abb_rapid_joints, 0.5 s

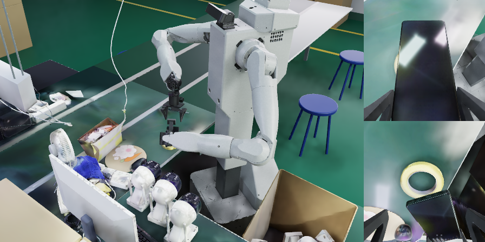R joints -67 -52 98 129 61 50 54, 352 -61 145, 9 18 -98, -75 66 5, 89. L joints 24 48 -50 -103 13 5 71, 407 66 107, -31 -73 -61, -92 40 -1, 70. Camera 888 1561 1298, -28 -78 -56, -94 34 0
T_ROB_R: MoveAbsJ [-67.1,-52.1,98.4,129.4,61.0,50.0,54.4], vmax, fine, tool0;
T_ROB_R: g_MoveTo 88.6;
T_ROB_L: MoveAbsJ [24.4,47.8,-50.0,-103.1,13.0,5.3,70.9], vmax, fine, tool0;
T_ROB_L: g_MoveTo 69.9;

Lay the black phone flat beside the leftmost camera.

T_ROB_R: MoveAbsJ [-65.5,-49.9,94.3,126.2,42.3,40.4,66.9], vmax, fine, tool0;
T_ROB_R: g_MoveTo 90.0;
T_ROB_L: MoveAbsJ [11.3,59.7,-43.3,-111.7,19.4,9.1,55.0], vmax, fine, tool0;
T_ROB_L: g_MoveTo 28.9;
